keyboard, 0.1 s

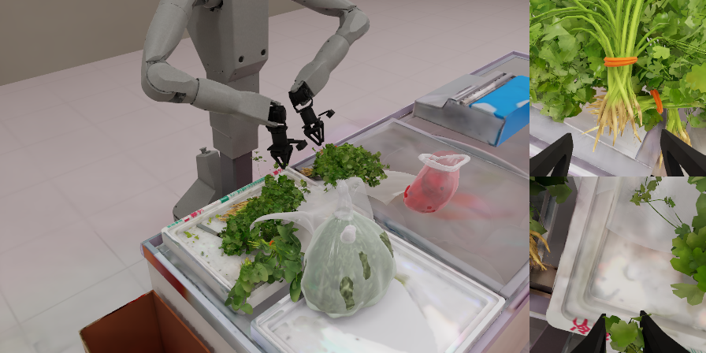R 77 987 1523, 18 97 -13, -47 -3 -88, 27. L 233 980 1693, 44 80 -39, -31 -28 -91, 68. Base. Camera 1082, 0 56 83, 100 0 0

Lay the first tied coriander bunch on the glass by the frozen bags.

R> a2 w4 i1 l1 x2
